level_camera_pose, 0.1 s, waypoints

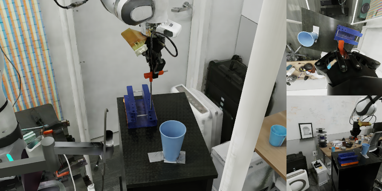R 34 641 1025, 0 100 1, -39 -1 92, 18. Camera 884, 0 59 81, 100 1 0
R509660506500600501461499592018

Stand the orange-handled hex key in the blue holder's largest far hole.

R509661506500600500461500592000
